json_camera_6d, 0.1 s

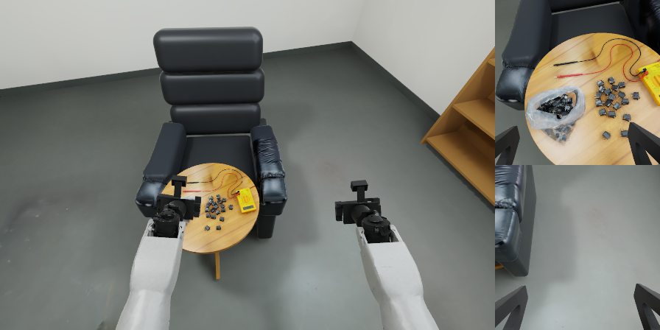R 359 131 843, 11 -22 97, 99 -10 -13, 89. L -222 117 842, -5 -21 98, 99 11 8, 89. Base. Camera 1022, 0 -63 -78
{"right": {"position": [0.359, 0.131, 0.843], "rotation": [-0.127, -0.971, -0.202, 0.986, -0.101, -0.132], "gripper": 0.089}, "left": {"position": [-0.222, 0.117, 0.842], "rotation": [0.120, -0.972, -0.200, 0.991, 0.107, 0.078], "gripper": 0.089}, "base": [0.000, 0.000, 0.000]}

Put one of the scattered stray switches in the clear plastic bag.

{"right": {"position": [0.359, 0.131, 0.843], "rotation": [-0.127, -0.971, -0.202, 0.986, -0.101, -0.132], "gripper": 0.089}, "left": {"position": [-0.222, 0.117, 0.842], "rotation": [0.120, -0.972, -0.201, 0.991, 0.107, 0.079], "gripper": 0.089}, "base": [0.009, -0.001, -0.011]}
